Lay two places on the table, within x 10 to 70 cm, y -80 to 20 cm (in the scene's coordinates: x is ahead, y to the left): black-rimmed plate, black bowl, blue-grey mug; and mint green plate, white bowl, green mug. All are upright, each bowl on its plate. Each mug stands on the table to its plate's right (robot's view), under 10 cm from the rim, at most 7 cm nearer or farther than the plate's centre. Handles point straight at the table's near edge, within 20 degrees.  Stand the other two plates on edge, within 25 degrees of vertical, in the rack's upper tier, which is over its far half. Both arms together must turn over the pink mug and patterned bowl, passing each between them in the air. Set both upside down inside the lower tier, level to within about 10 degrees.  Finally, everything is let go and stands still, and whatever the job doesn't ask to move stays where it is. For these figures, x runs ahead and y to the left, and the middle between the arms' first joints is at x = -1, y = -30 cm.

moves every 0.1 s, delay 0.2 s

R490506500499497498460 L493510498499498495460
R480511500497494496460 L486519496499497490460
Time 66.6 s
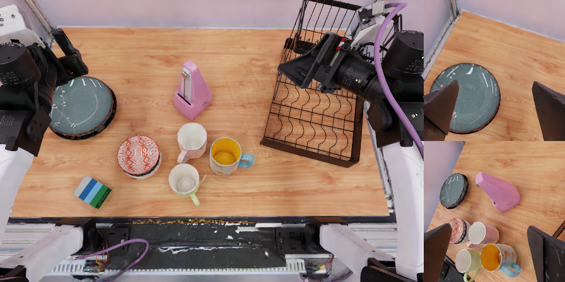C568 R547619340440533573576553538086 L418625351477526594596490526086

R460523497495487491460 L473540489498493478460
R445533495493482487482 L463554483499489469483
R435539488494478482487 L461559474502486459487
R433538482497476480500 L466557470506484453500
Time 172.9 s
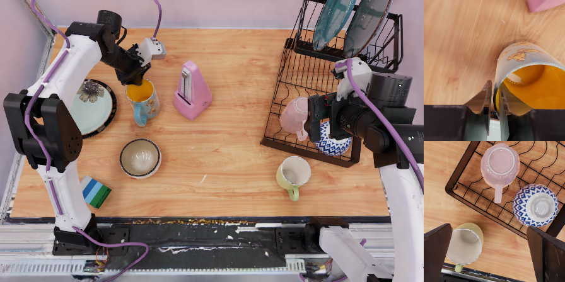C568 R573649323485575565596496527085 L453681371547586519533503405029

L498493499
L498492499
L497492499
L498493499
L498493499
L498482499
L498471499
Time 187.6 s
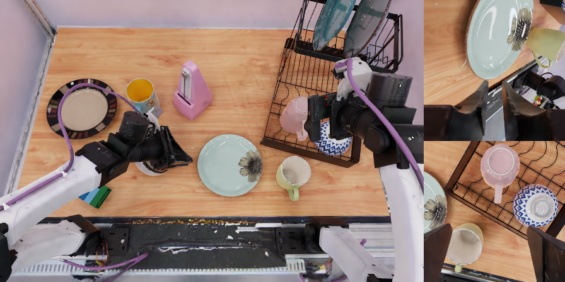C568 R573649323485575565596495527085 L489678309570564533565424510016

hold
hold
hold
L497491501498498501500
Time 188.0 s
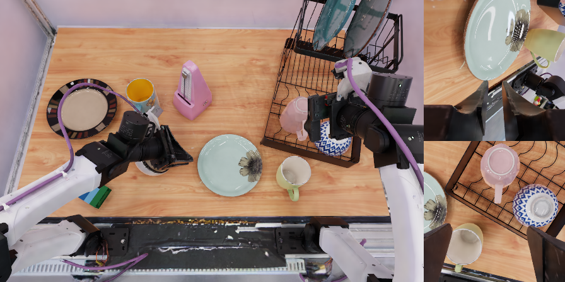C568 R573649323485575565596495527085 L489678310570563534564424509016

L494482504497497502500
L482478513494491505500
L469480520490486509500
L448488529484475514500
L434496534479468518500
L422505538475461520500
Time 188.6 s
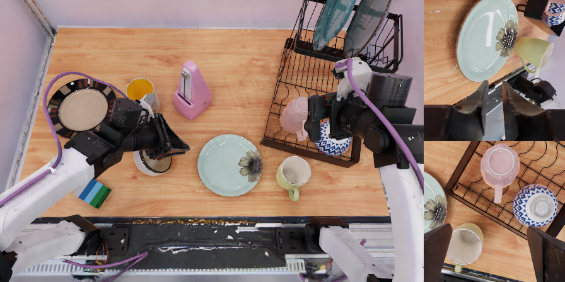C568 R573649323485575565596495527085 L483668318565565540564425517016

L416514538471458520500
L413524536467457520500
L413528534465457519500
L415533532466458519500
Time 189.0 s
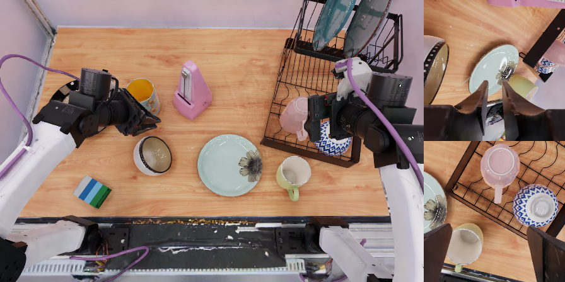C568 R573649323485575565596495527085 L460664334537580547560440554016

L416536530468458520500
L418544526467459522500
L420548525466459524500
L427549519468463521500
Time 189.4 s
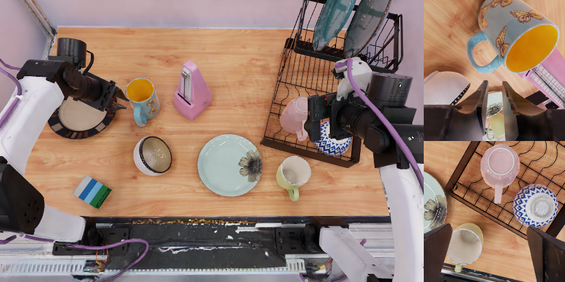C568 R573649323485575565596495527085 L439669348512592536541462583016

L434547512471467518500
L449545498477475513500
L462543491483482510500
L477543484487489507500
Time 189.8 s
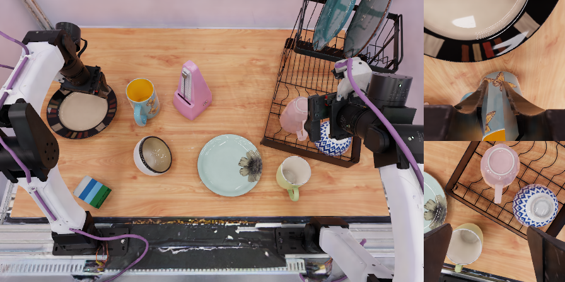C568 R573649323485575565596495527085 L418684362488599512512490599016

L486544484490493506500
L491540483491495505500
L491536484492495505500
L492529486493496505500
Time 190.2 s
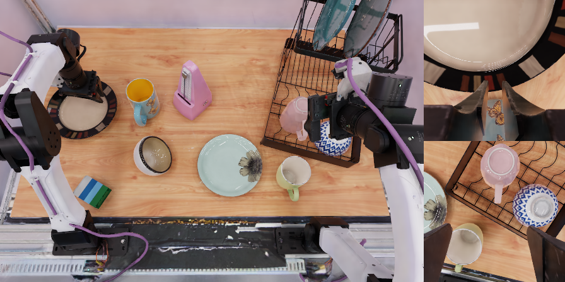C568 R573649323485575565596495527085 L414693362486599506506495600016

L492525486493496504500
L492522485492496504500
L493519483491496504500
L493518482491496504500
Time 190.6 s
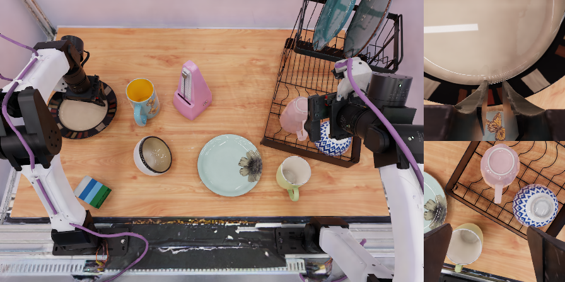C568 R573649323485575565596495527085 L414697363485599507506493600016

L493516481491496504500
L493516480491497504500
L493515480490497504500
L494513482491497503500
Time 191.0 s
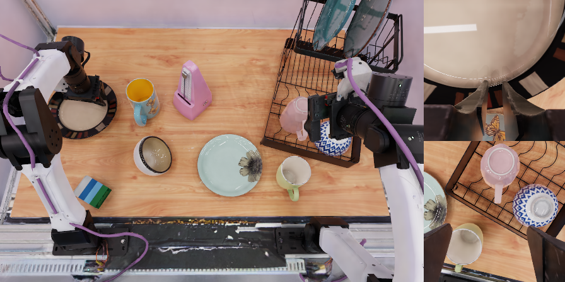C568 R573649323485575565596495527085 L414698362485599507505494600016

L495508487494498502500
L498505490495499501500
L499504493497500500500
L499503493497500500500
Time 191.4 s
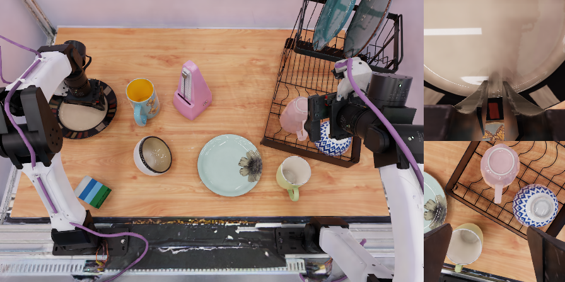C568 R573649323485575565596495527085 L412700360482598503503498600016

L500504493497500500500
L500504493497500500500
L500503493497500500500
L505503493497500500500
L510503493497500500500
L516502493497501500500
L520501493497501500500
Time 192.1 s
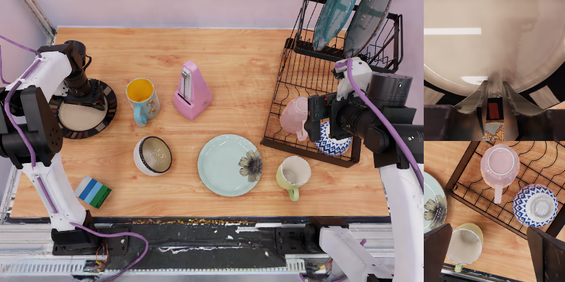C568 R573649323485575565596495527085 L412700360482598502502498600016

L518500493497501500500
L523500493497502499500
L525499494497502497500
L528499494497503496500
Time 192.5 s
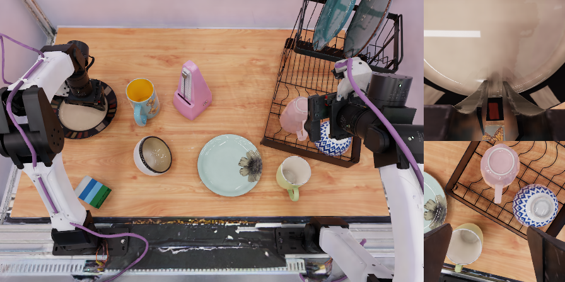C568 R573649323485575565596495527085 L413700360478597501500499600016

L528498495498503494500
L529498496498503494500
L529498497499503493500
L531498498499503493500
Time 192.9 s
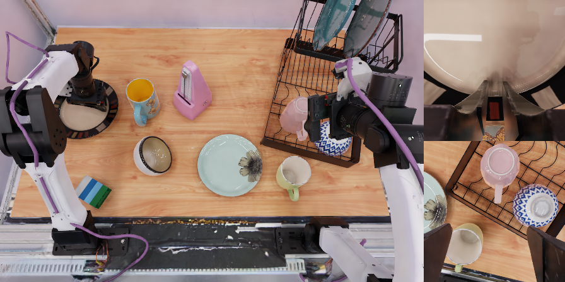C568 R573649323485575565596495527085 L414700359475597500499500600016

L531498498499504493500
L528498499499504493500
L525498500500503492500
L523498500500503492500
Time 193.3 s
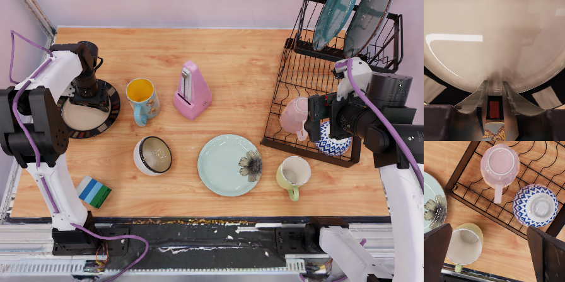C568 R573649323485575565596495527085 L416700359474597499499501600016

L523498501500503492500
L500500500500500500500
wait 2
L505500501
L506499502
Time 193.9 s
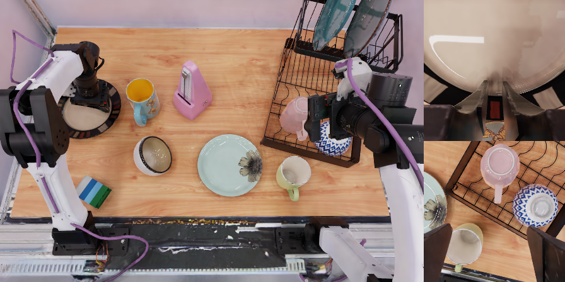C568 R573649323485575565596495527085 L417700358474596498499502600016

L506499502
L505499502
L504499502
L503499502
L503499502
L503500502
L503499502
L502499502
L502499502
L502499502
L502499502
L502499501
L502499502
L501488501501500499512
L501478501501500499512
L505465495498503500509
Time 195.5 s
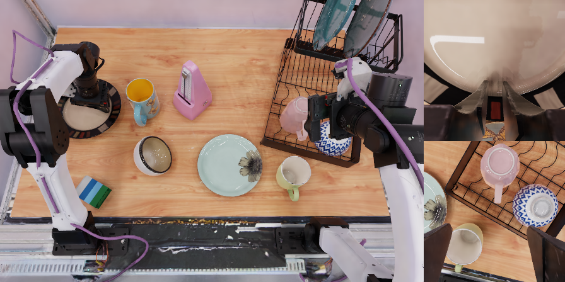C568 R573649323485575565596495527085 L417700358474597498499502600019

L507455489495505502500
L515450473493515505500
L522450459492524507500
L527451444494536508500
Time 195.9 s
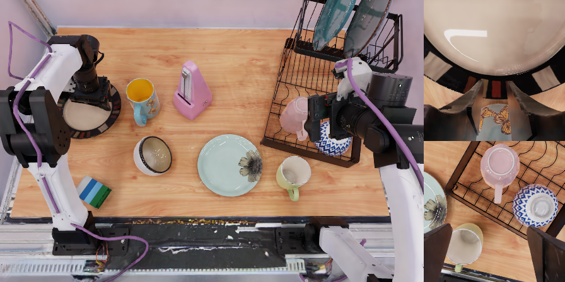C568 R573649323485575565596495527085 L421693358478597497502504600028

L527446438499544509500
L524446438501549509500
L523450443503551510500
L523458447501552512500
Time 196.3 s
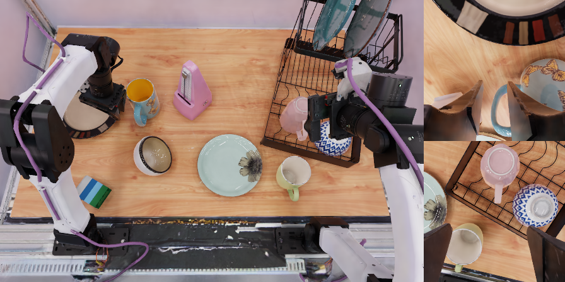C568 R573649323485575565596495527085 L437680341476597498541512590028

L524465448499552514500
L521471451497550516500
L518476454497548517500
L509481461501541514500
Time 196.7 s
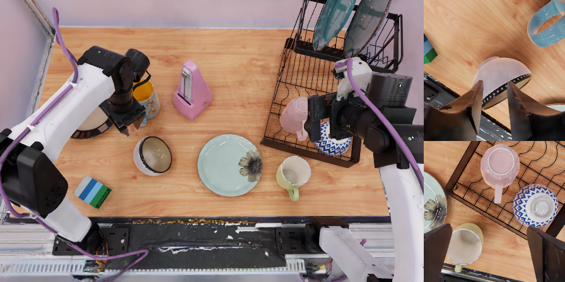C568 R573649323485575565596495527085 L453670325474596511581516556028

L504484468505535510500
L494492483508524505500
L489499497511516501500
L488501508511509500500
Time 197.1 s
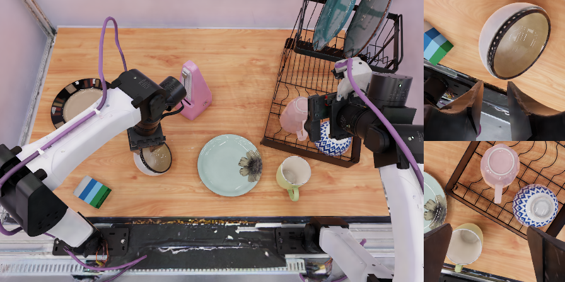C568 R573649323485575565596495527085 L461668311473595517595524519028

L491499513511505501500
L494494515511503501500
L494493514510501501500
L492492512509501502500
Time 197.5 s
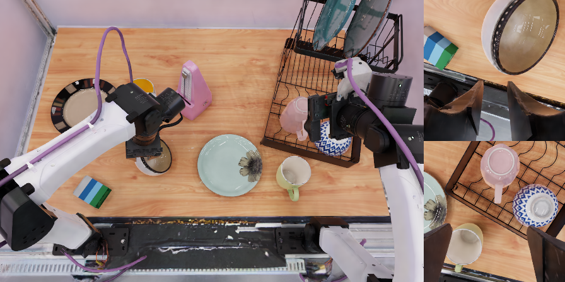C568 R573649323485575565596495527085 L460670310475595520597523512028

L491492510509500502500
L492493509508500502500
L493494507506500501500
L495497505504500501500
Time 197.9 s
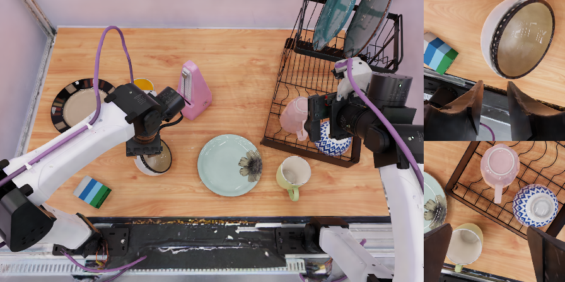C568 R573649323485575565596495527085 L459669311474593525596523512028

L497500503
L498502501
hold
hold
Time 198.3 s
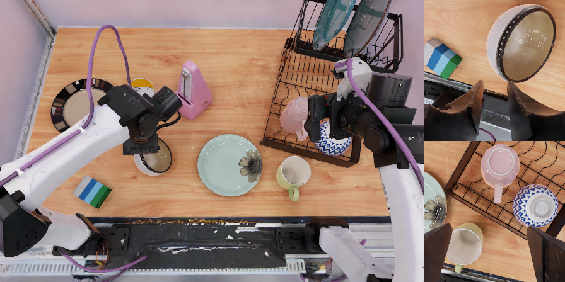C568 R573649323485575565596495527085 L458668312474592529596524513028

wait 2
L498508502
L495516505
L493522507
L494523509
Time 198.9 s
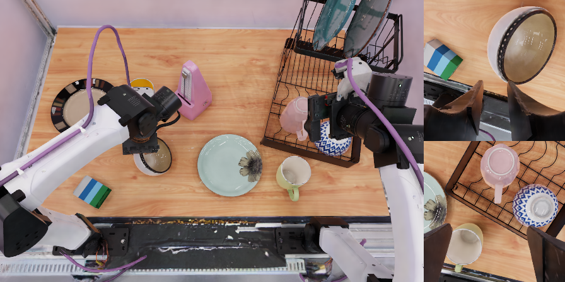C568 R573649323485575565596495527085 L457670313473592528596525514028

L497520510
L498517509
L495517508501501497500
L492514505500501496500
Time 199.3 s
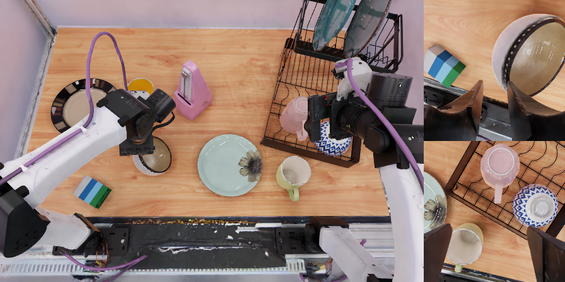C568 R573649323485575565596495527085 L453675314472592528596525514028

L490507503501501494500
L489503500501502492500
L491503499502502490500
L493506499501502489500
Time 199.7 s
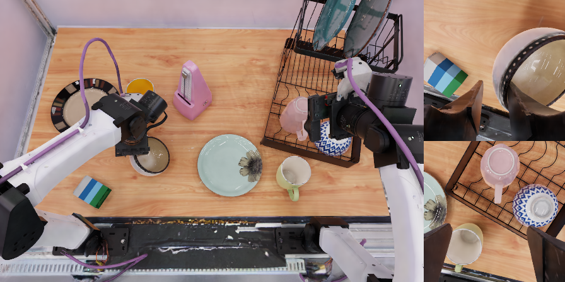C568 R573649323485575565596495527085 L449680315472592527596524515028

L495511499501503488500
L497513500501503487500
L498513501501503487500
L500512502502503487500
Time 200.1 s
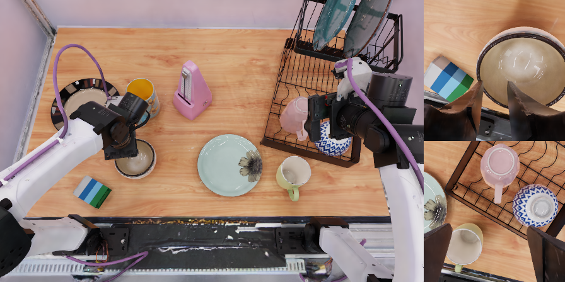C568 R573649323485575565596495527085 L442683313479594528597517516028

L501510503502504488500
L502510503502504488500
L502508504502504489500
L502507504502504489500
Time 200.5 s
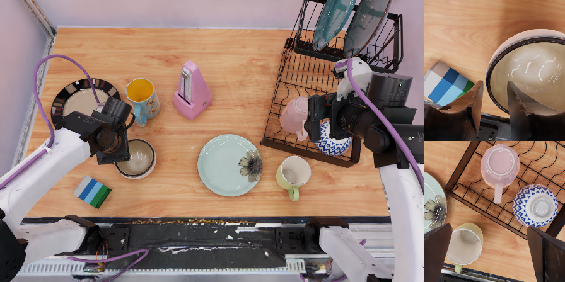C568 R573649323485575565596495527086 L438686312486595529598509516028

L505504504502504491500
L508501504502504493500
L510499504502504494500
L510499504502503495500
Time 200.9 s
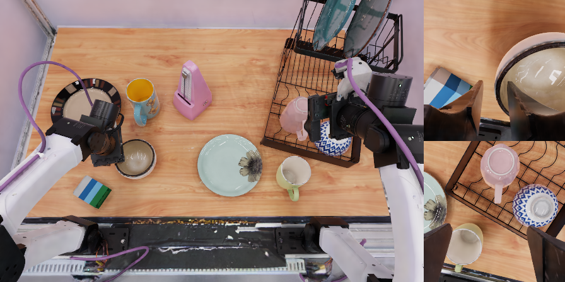C568 R573649323485575565596495527086 L436688312492595530599504516028

L509500503501502495500
L508500502501502496500
L507500502501501496500
L505500501
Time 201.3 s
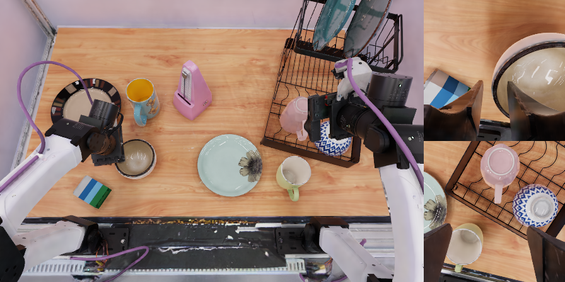C568 R573649323485575565596495527086 L437688313494595531599501514028

L503499501
hold
hold
hold
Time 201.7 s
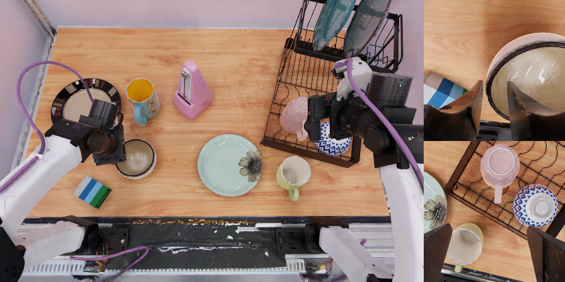C568 R573649323485575565596495527086 L438688313497595531599499514028

hold
L500490500500500501493
L500480500500500501492
L505465500496499499494
L510453502493498496500
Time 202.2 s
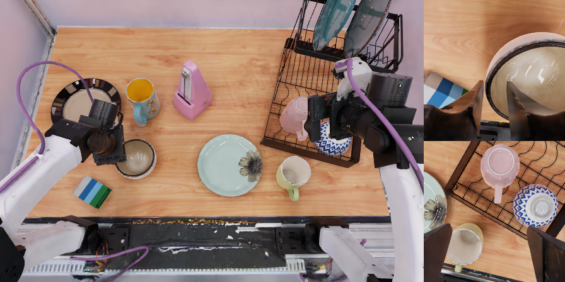C568 R573649323485575565596495527086 L438688312497595531599499514021

L522458503485496492500
L529474496475493490500
L528492489470492491500
L526498485471492491500
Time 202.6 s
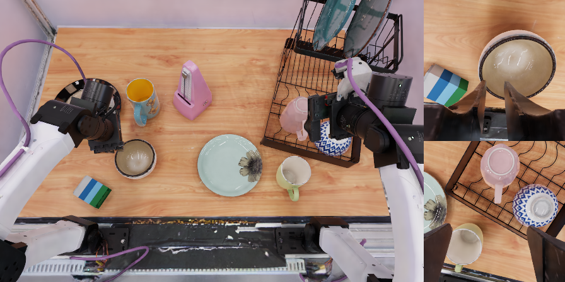C568 R573649323485575565596495527086 L443673318502596528599493515021

L517497484480493494500
L511496487487495496500
L505497490492496498500
L503498493494497499500
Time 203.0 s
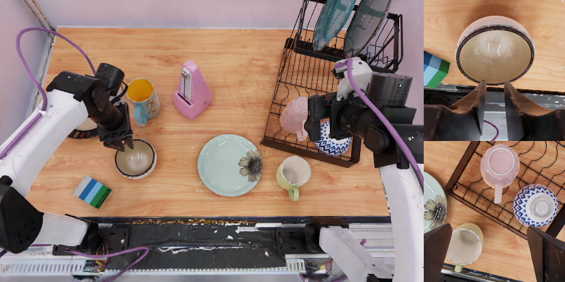C568 R573649323485575565596495527086 L449674317509599509597490521021

L503498496495498500500
L502498497496498500500
L502499498497498500500
L501500497
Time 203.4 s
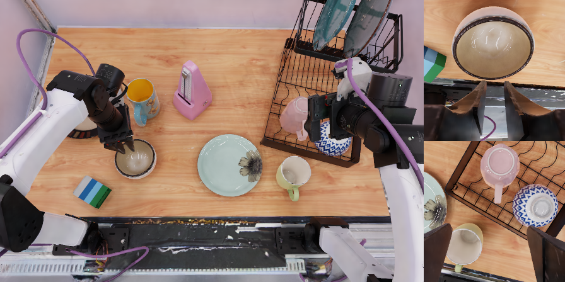C568 R573649323485575565596495527086 L449673316509599506597490523021

hold
hold
hold
hold
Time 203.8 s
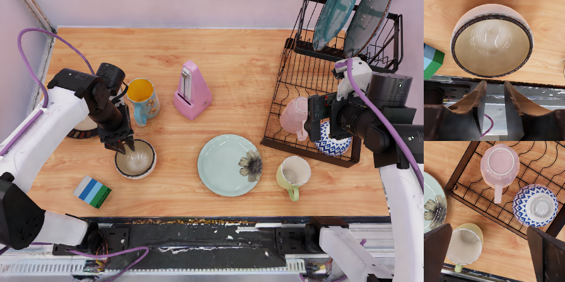C568 R573649323485575565596495527086 L449673315509599504596490525021

L491507498
L482513495
L470521491
L462525488
L468523492503503499500
L476522496504505499500
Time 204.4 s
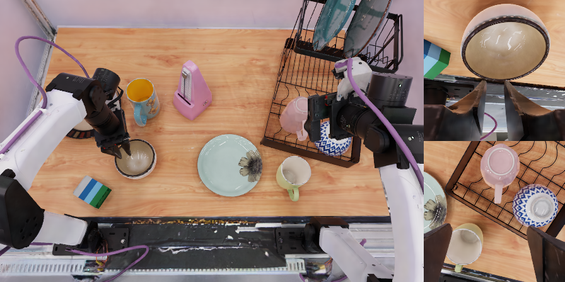C568 R573649323485575565596495527086 L443679312508600499595492529021

L488520500505506499500
L493519501504505499500
L496512502504504499500
L497507502504503499500
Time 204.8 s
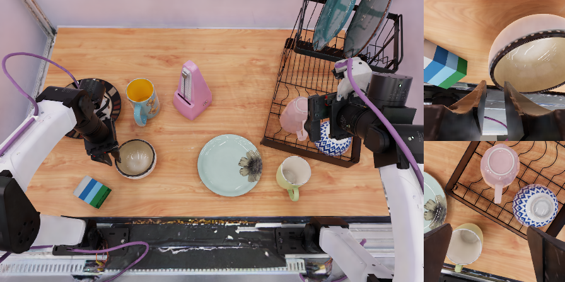C568 R573649323485575565596495527086 L438684310509600500596492528021

L497504501503503499500
L497504499502502500500
L497504498
L497503497
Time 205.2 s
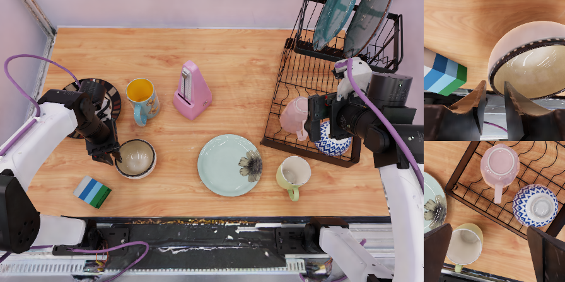C568 R573649323485575565596495527086 L438686311509600502596491526021

L497502498
L497500499
L498499501
hold
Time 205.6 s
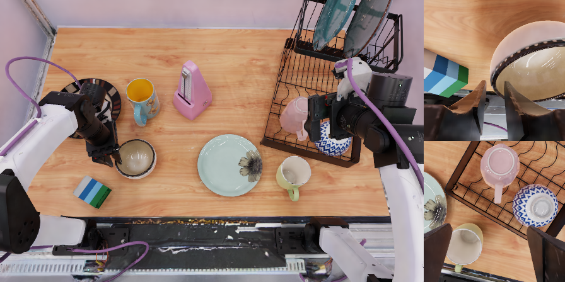C568 R573649323485575565596495527086 L437687311509600502596491525021

hold
hold
hold
L500500499500500500480
